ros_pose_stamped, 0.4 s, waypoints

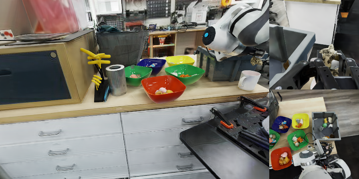R 274 -242 190, -11 -94 -34, -99 12 -1, 31. Camera -98 578 398, 82 -33 -47, -41 -91 -7
pose: {position: {x: 0.2736, y: -0.2418, z: 0.1904}, orientation: {x: 0.540, y: -0.613, z: 0.385, w: 0.428}}
gripper: {position: 0.0314}

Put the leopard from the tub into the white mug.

pose: {position: {x: 0.2744, y: -0.2352, z: 0.1724}, orientation: {x: 0.561, y: -0.586, z: 0.403, w: 0.422}}
gripper: {position: 0.0001}
